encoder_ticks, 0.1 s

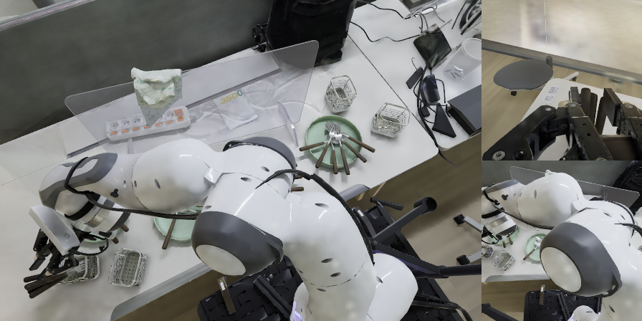R joints 15 39 32 -105 79 133 43, 399 609 226, -32 89 -33, 94 34 0, 31. Camera 138 173 1039, 34 -17 -92, -45 -89 0
2214,2497,2413,858,2948,3558,2537,31

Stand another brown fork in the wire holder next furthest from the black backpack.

2214,2497,2413,858,2948,3558,2537,30
